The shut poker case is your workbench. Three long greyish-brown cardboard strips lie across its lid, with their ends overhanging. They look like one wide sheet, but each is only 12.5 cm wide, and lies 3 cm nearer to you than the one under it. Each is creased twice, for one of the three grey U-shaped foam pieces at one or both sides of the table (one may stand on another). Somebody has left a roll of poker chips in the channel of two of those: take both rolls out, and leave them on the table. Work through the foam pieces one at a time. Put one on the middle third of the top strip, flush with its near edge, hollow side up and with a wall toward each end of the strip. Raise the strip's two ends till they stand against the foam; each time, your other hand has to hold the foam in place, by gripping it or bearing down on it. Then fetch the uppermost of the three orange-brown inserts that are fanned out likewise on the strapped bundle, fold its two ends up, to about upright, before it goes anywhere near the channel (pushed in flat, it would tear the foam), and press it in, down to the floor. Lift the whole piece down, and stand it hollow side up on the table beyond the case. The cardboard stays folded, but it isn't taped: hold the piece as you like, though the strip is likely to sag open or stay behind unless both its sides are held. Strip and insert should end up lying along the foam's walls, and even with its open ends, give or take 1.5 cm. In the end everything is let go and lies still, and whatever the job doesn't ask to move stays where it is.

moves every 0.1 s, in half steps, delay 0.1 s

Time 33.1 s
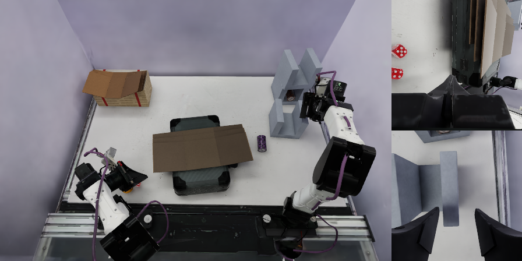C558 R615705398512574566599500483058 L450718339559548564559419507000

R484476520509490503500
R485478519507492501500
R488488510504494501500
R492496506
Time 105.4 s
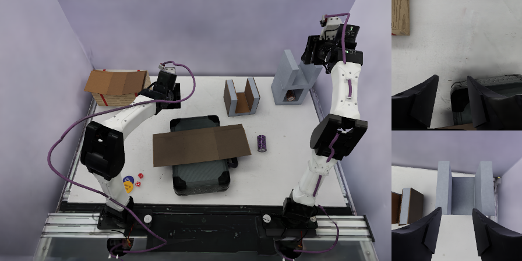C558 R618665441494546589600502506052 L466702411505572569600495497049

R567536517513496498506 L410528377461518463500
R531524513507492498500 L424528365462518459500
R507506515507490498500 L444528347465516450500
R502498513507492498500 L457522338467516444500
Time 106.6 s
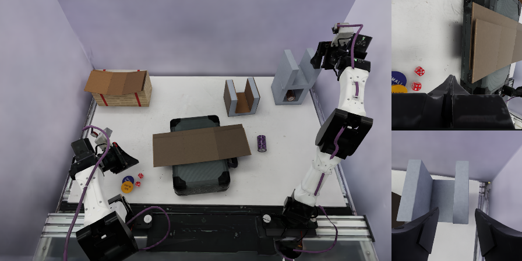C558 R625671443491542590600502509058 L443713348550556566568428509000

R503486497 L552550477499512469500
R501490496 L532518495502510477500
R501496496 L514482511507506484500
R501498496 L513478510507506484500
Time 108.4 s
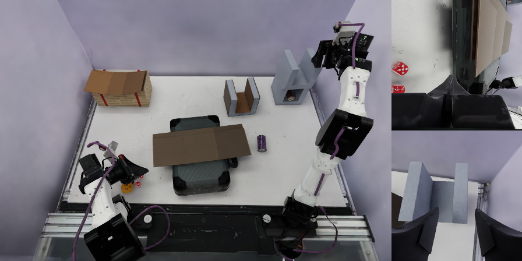C558 R626671443491541591600501509058 L450719345562548563557418506000

R514564546508504500500
R510570539504504501488
R506584531497504503488
R505574524496502504491
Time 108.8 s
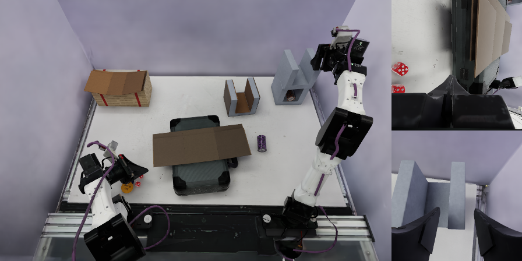C558 R627677445493539592600500508047 L450719346562547563558418505000

R503558523
R503544523
R502540521
R502542521
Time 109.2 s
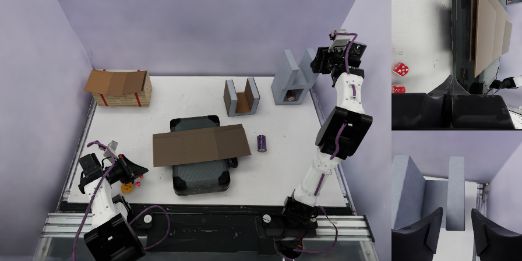C558 R627679446493539592600500507047 L450719346562547563558419505000

R500540517494502503500
R497532511
R496512504
R493492502
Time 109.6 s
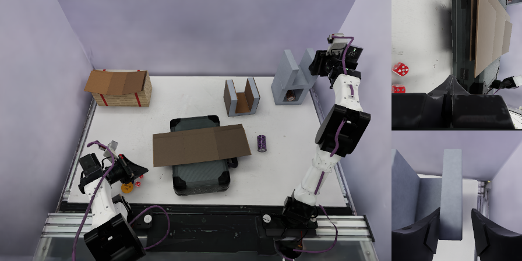C558 R629686448494541591600502506047 L450719346562547563558419505000

R493486502
R494488500
R499488499
R501488499
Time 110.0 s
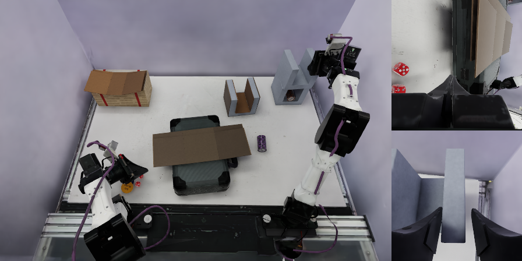C558 R627686448493541591600502507047 L450719346561548563558419505000

R501488499
R501488499
R501488499
R501488499
R501488499
R501490499503500500470
R501488499503500500470
R501490499503500500478
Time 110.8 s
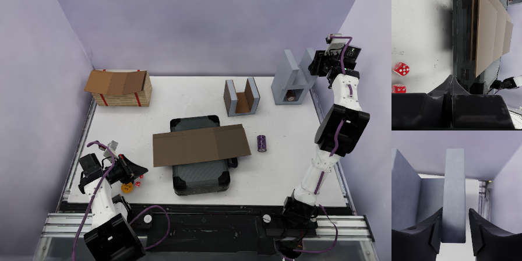C558 R627686448493542591600502506026 L450719346561548563558419505000

R501490499503500500491
R501490499503500500492
R501490499503500500492
R501490499
R501490499
R501492499
R501494499
hold
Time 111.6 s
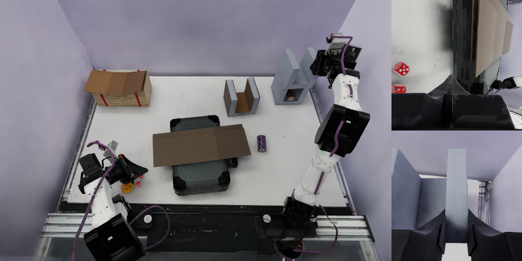C558 R627684448494541591600502506025 L450719346561548563558419505000

hold
R500506500
R500510500
R500510500
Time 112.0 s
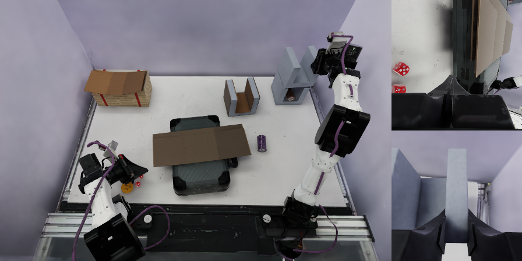C558 R627683448494540592600501506026 L450719346561548563558419505000

R500510500
R499510499
R499510499
R499510499
R500506500
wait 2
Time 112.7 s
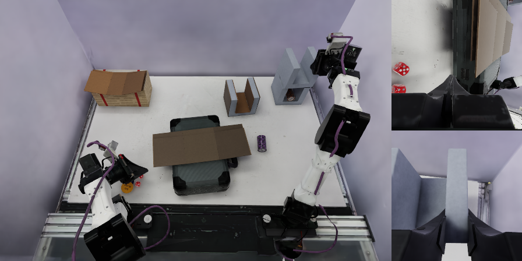C558 R627684448494540591600502506026 L450719346561548563558419505000

R497484492493500502490
R497466483487500505490
R498430484493502502490
R504400490501502499490
R475422474506504497490
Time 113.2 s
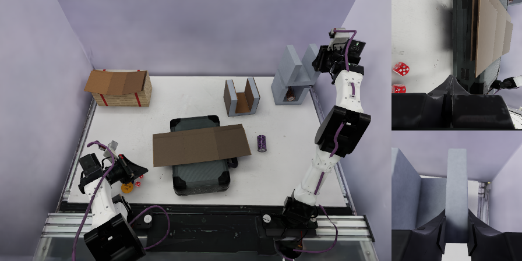C558 R627674447494540592600501506025 L450719346561548563558419505000

R446450452506506497490
R407490423
R380490411501504499490
R363482412506502497490
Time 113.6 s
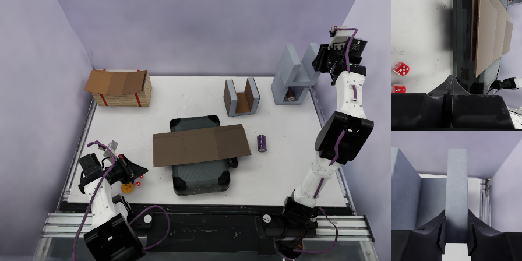C558 R617673436495543590600502504025 L450719346561548563558419505000

R367484413507504496490
R376498413506508497490
R383514411503510497490
R387520413500512497490
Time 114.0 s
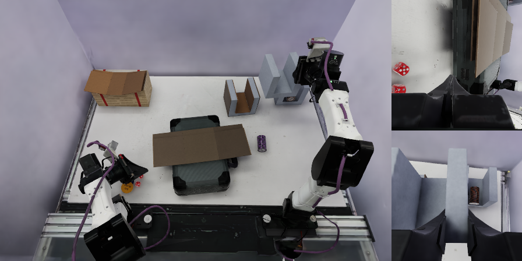C558 R593671419493541591600501507025 L450719346561548563558419505000

R391520411500514497490
R394516411500516497490
R396516409500516500490
R397518408500518500490
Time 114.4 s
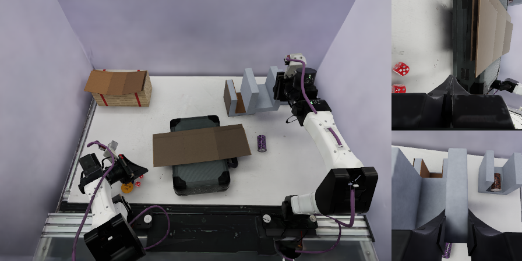C558 R572673404492540591600500508025 L450719346561548563558419505000

R398526407497518500490
R400532405496518499490
R404536404493520499490
R408538405493522496490
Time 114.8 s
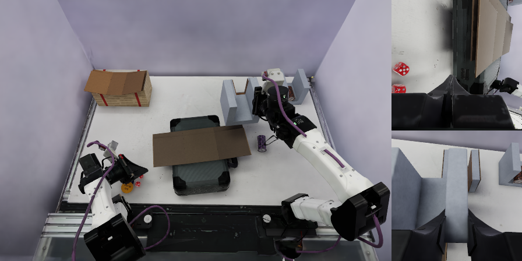C558 R550674388489538592599503511025 L450719346561548563558419505000

R411536405494524494490
R413538409497522492490
R414538416498520490490
R423540433500518492490
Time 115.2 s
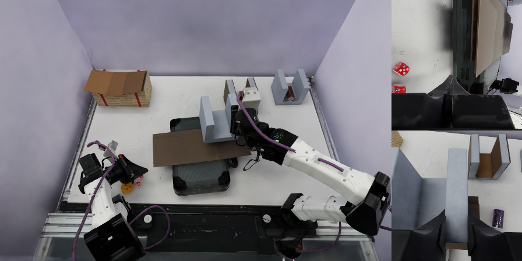C558 R530678371487540591599504513025 L450719346561548563558419505000

R431532445503516494490
R447530460504512493490
R454534467504508490490
R474524484504508490490
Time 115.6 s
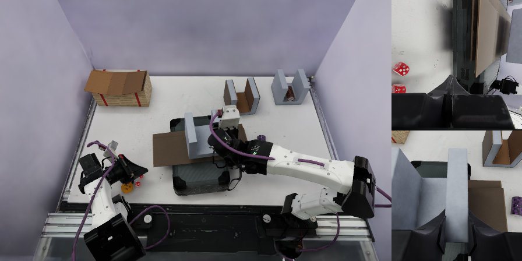C558 R517685361486542590599504514025 L450719346561548563558419505000

R491512495504510490490
R506500506505512491490
R510496507505510491490
R507496507505508489490
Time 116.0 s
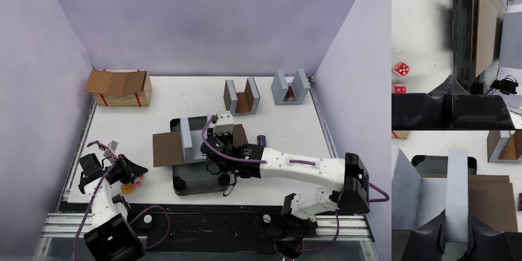C558 R516687360487542590599504513025 L450719346561548563558419505000

R506496506505508489490
R506498506504506490490
R506500503503504491490
R506502500
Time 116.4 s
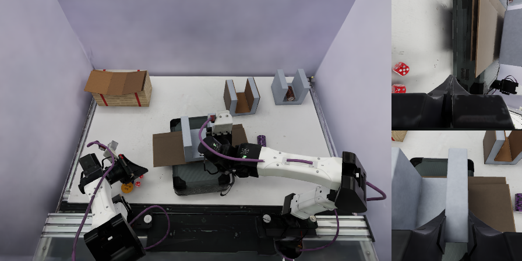C558 R516686361491541591599500510025 L450719346561548563558419505000

hold
hold
hold
hold
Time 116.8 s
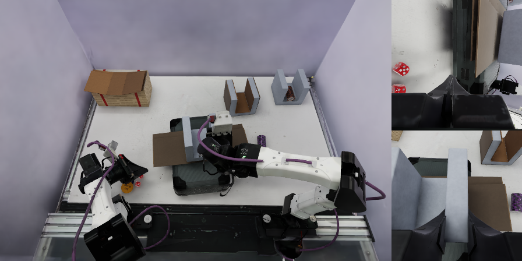C558 R517686361492540591600498509025 L450719346561548563558419505000

hold
R496506502500498503490 L510500512499492501500
R494512500499496504490 L518500525497484503500
R496518502 L536502526499484501500
R499524501 L549508521498482496500
R503534500 L543518510494488494500
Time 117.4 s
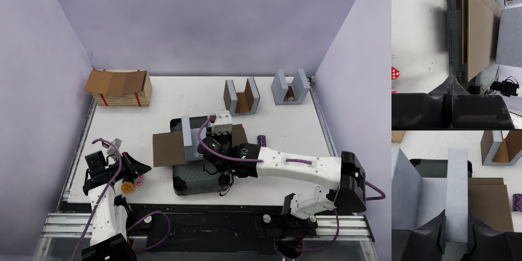C558 R516686361491539591600501509025 L456717347561547564560420503000

R506538497497498497490 L534522502491494495500
R506532497 L513518507494494497500
R504524498 L500516508500492500500
R504522498 L496516510501492501500
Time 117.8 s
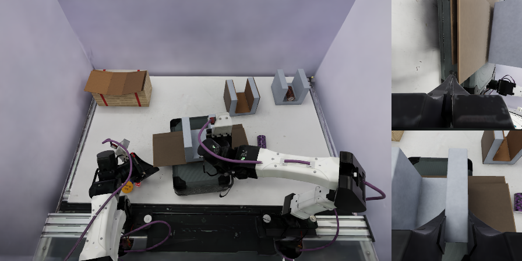C558 R516688361491540591600500509025 L461718346562548562557418506000

R504522498 L496516507
R504522498 L496514507
R504522498 L497514506
R504518498 L499512504
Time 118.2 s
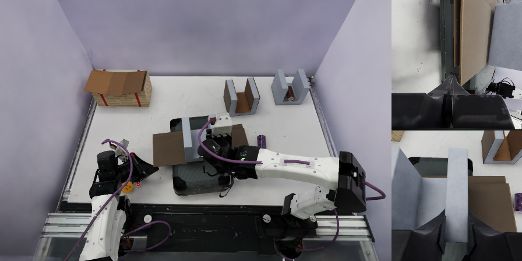C558 R516690361491540591600500509025 L461719347561548563557418507000

R501510499 L500506503
R501506499
R501506499
R501504499
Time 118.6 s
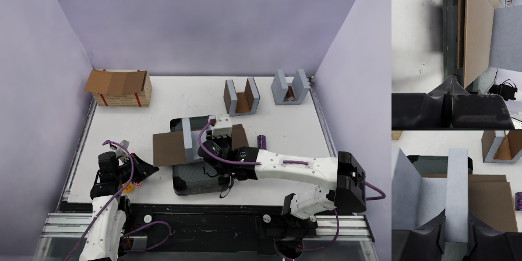C558 R516690361491540591600500510026 L460720347560548564558419507000

R501504499
R501504499
R500504497
R500504497
R500504497
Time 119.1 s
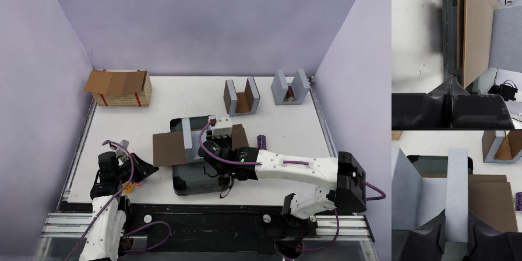C558 R516690361491540591600500510026 L460720348560548564558419506000

R500504497
R501504499
hold
R501502499
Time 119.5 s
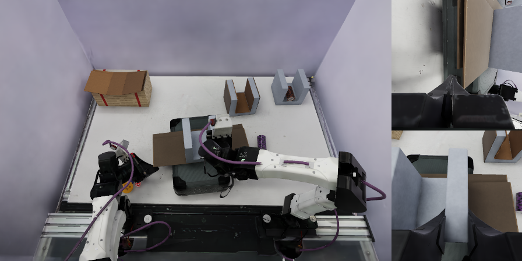C558 R516690361490540591599501510026 L460720347560548564558419507000

R501502499 L500490494494500500500
L501476490490500499500
L501454493492498500500
L500428503
L502404518501494501500
L504396528503488500500
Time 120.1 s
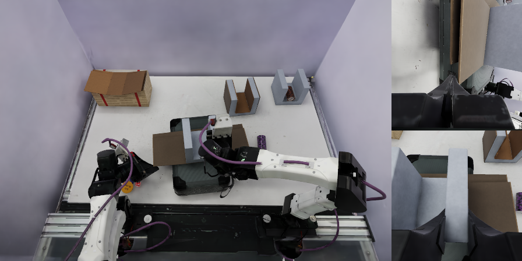C558 R516690361490540591599501510026 L461713347560549563558419508000

L518388542503486500500
L530382556504484498500
L551386568506486497500
L564390580508484497500
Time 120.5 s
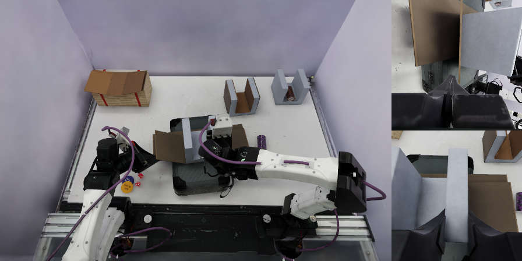C558 R516690361490540591599501510026 L467699351561550562558419508000

L572406582511486497500
L573414580514486497500
L565432565513490495500
L561444552513494495500
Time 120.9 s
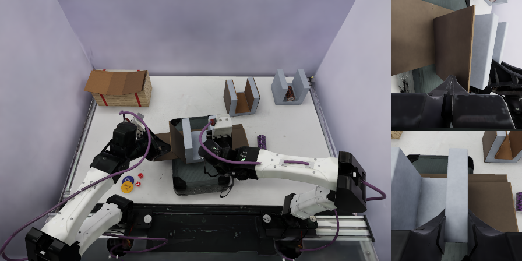C558 R516690361490540591599501510026 L480692357561553559560420509000

L538452539513494495500
L519450532515494493500
L487434531513488518500
L466422533510482545500
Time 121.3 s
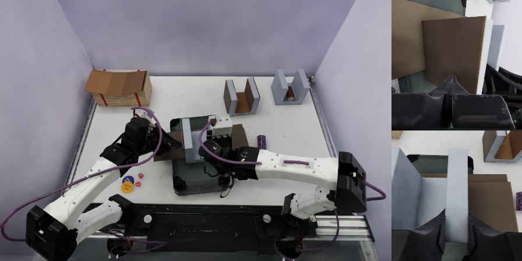C558 R516690361490540591599501510026 L485692359561554558561421510000

L481400540513484545500
L500408538512486539500
L521452531509490525500
L538478527507494513500
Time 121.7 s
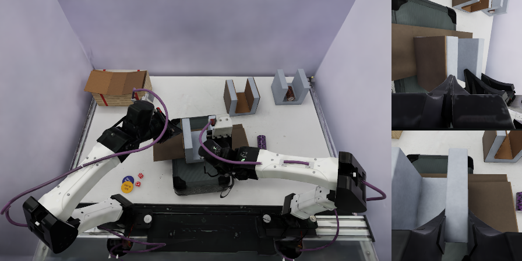C558 R516690361490540591599501510026 L487677365550559564572431508000

L529502522507496507500
L516506521508496500500
L505506521511494497500
L500518517508494497500
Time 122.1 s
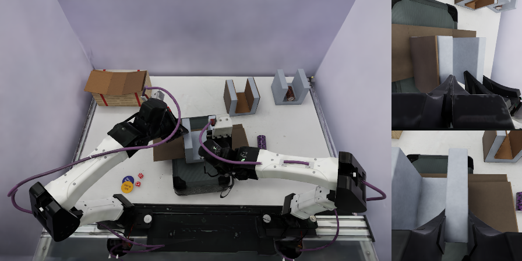C558 R516690361490540591599501510026 L491681365548561563575434507000

L496526510506494500500
L494530506504494501500
L493528504502494504500
L494528506499494504500
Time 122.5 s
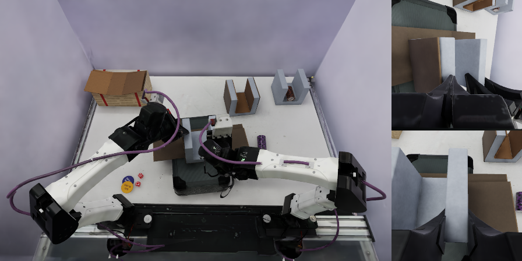C558 R516691361491540591599501510026 L492682365550557565573431505000

L494528506496494507500
L493528504496496507500
L493528504496496507500
L493528504496496507500
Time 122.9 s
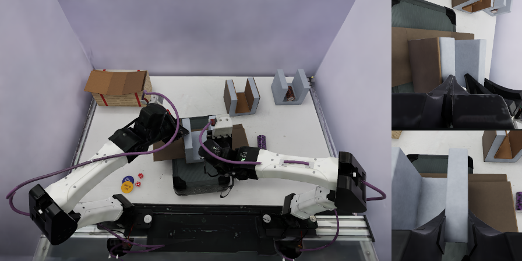C558 R516691361491541591600500510026 L492682365550557566572431505000

L493526504496496507500
L493526504495496509500
L493526504495496509500
L493526504495496509500
L492524503496496507500
L492518503497496506500
L492518503497496506500
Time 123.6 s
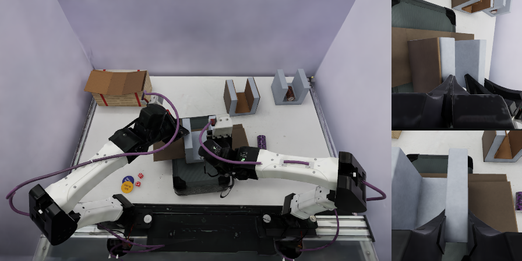C558 R517691361491541591600500510025 L492682366550556566572431505000

L492518500497496506500
L492518500497496506500
L492518500497496506500
L492518500496498507500
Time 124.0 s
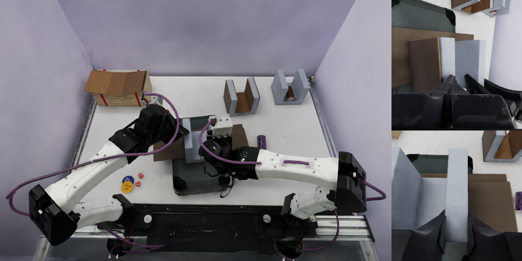C558 R517691361491541591600500510025 L492682366550556566572430505000

L492518500496498507500
L492518500496498507500
L492518500496498507500
L492518500496498507500
R500500500500498500524 L492518500496498507500
R500500500500498500524 L492518500496498507500
R500500500500500500521 L492518500496498507500
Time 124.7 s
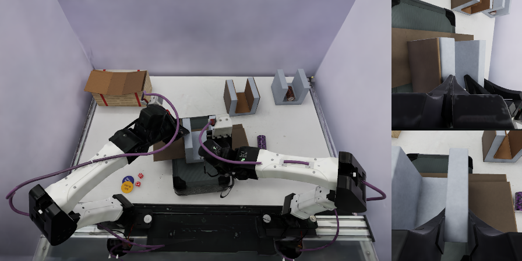C558 R517692360491542590599496512046 L492682366549556567572430505000

R494494503502502510500 L490518499496498507500
R493490504502504513500 L490518499496498507500
R492488506503504514500 L490518499496498507500
R492488506505504513500 L491518497496498507500
R500470503502504507500 L491518497496498507500
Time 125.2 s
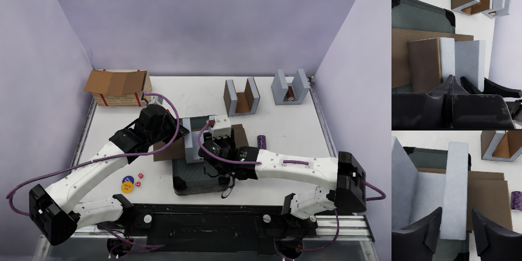C558 R517692360491542590599496512048 L492682366549556567572430505000

R508454500500504500500 L491518497496498507500
R510434498 L491518497496498507500
R506418497500500500500 L491518497496498507500
R507426493492494509500 L491518497496498507500
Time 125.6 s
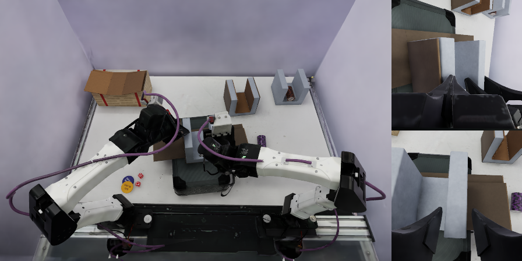C558 R516685361491542590599498511048 L492682366549556567572430505000

R507440487485488516500 L491518497496498507500
R546468486470482535485 L491518497494500506500
R583486491459478552485 L491518497494500506500
R610506491453478558479 L491518497494500506500
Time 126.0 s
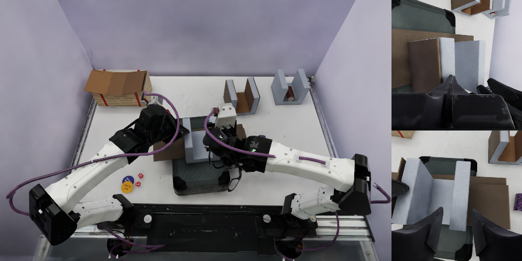C558 R521678360480548585598513516034 L492682366549556567572431505000

R607526480451472555490 L494518494494500506500
R571538468453464549485 L493518496494500506500
R554550463452458542491 L493518496494500506500
R547550462454454542486 L493518496494500506500
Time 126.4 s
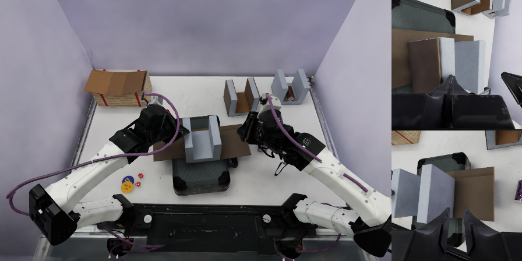C558 R542679362464555575590543511017 L492682366549556567572431505000

R547540459460452545492 L494518494494500506500
R547544465470452552486 L494518494494500506500
R546552469478452559492 L493518496494500506500
R536586476487456557500 L493518496494500506500
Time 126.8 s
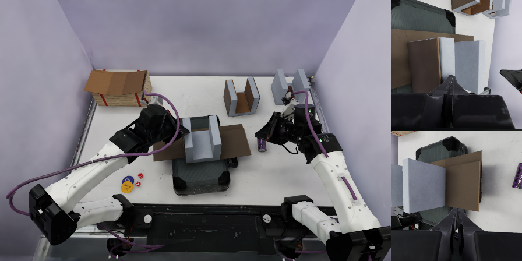C558 R557686362448558563578562507000 L492682366549556567572431505000

R529608486497462552500 L493518496494500506500
R514622488503472541500 L493518496494500506500
R507614498511480529500 L493518496494500506500
R499590507516490518500 L493518496494500506500
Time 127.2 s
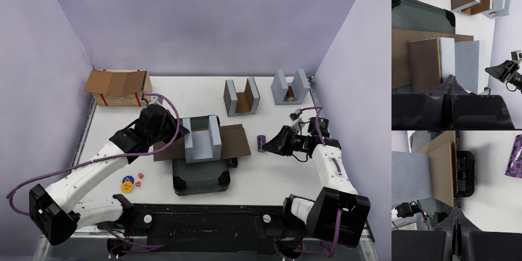C558 R563709360432553550562578501000 L492682366549556567572431505000

R493580513513496512500 L494518494494500506500
R475544509510500510500 L494518494494500506500
R459510505507502510500 L493518496494500506500
R446486504506502508500 L493518496494500506500
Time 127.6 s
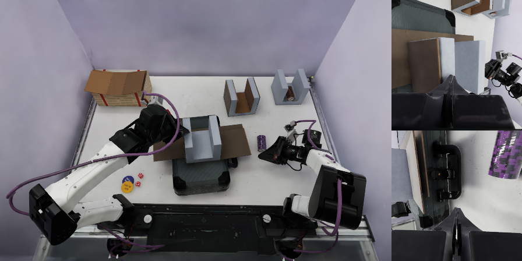C558 R561721360430551550559581501000 L492682366549556567572431505000

R442478503506502506500 L493518496494500506500
R442482494504500504500 L494516494494500506500
R442490483503496503500 L494518494494500506500
R461496485 L493518496494500506500
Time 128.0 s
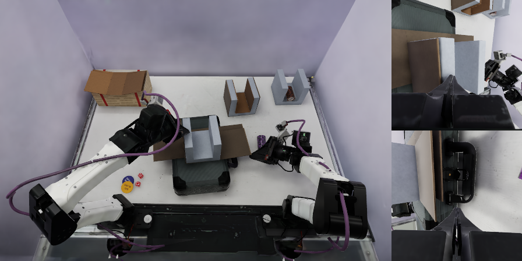C558 R551719358427548549558581505000 L492682366549556567572431505000

R480496495 L493518496494500506500
R497498503 L493518496494500506500
L493518496494500506500
L494518494494500506500
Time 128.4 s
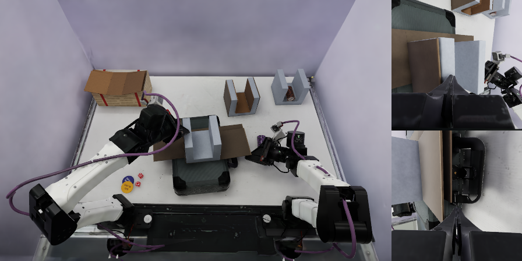C558 R549718358428548549558582505000 L492682366549556567572431505000

R498500496 L494518494494500506500
R498500496 L494518494494500506500
R498500496 L493518496494500506500
R497498497 L493518496494500506500
